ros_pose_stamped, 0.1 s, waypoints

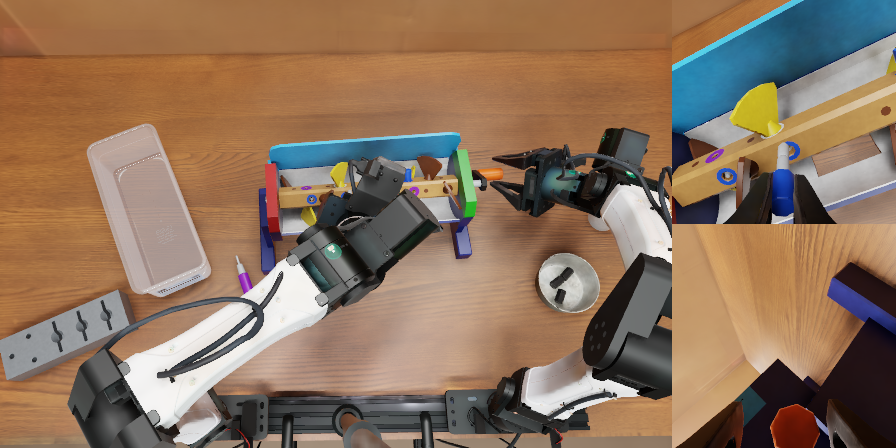R 393 -258 147, 51 66 -55, -70 -5 -71, 45. L 300 7 245, 72 1 -69, -28 -91 -30, 11. Camera 29 40 917, 33 -1 -94, -2 -100 1
right_pose: {position: {x: 0.3927, y: -0.2582, z: 0.1473}, orientation: {x: -0.723, y: 0.500, z: -0.025, w: 0.475}}
right_gripper: {position: 0.0448}
left_pose: {position: {x: 0.2998, y: 0.0073, z: 0.2451}, orientation: {x: -0.900, y: 0.192, z: -0.381, w: 0.088}}
left_gripper: {position: 0.0107}

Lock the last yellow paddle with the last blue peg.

right_pose: {position: {x: 0.3897, y: -0.2585, z: 0.1456}, orientation: {x: -0.722, y: 0.504, z: -0.023, w: 0.474}}
right_gripper: {position: 0.0452}
left_pose: {position: {x: 0.2972, y: 0.0108, z: 0.2182}, orientation: {x: -0.904, y: 0.214, z: -0.353, w: 0.112}}
left_gripper: {position: 0.0000}
